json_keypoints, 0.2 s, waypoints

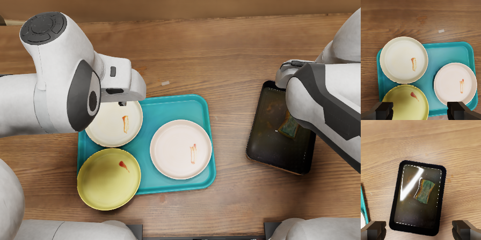R 334 -256 267, 7 -2 -100, -17 -99 1, 70. L 320 221 268, 3 -7 -100, 0 -100 7, 57. Camera 29 37 905, 36 2 -93, -1 -100 -3
{"right": {"points": [326.2, -253.7, 386.8, 341.7, -211.9, 266.7, 326.8, -300.7, 267.6]}, "left": {"points": [316.4, 229.9, 387.9, 319.6, 183.2, 271.0, 319.6, 259.7, 265.6]}}

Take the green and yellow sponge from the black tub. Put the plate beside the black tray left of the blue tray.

{"right": {"points": [324.6, -258.4, 291.5, 349.9, -220.2, 171.4, 316.1, -305.9, 172.4]}, "left": {"points": [301.2, 211.6, 292.0, 299.7, 161.2, 178.8, 301.6, 222.3, 168.6]}}
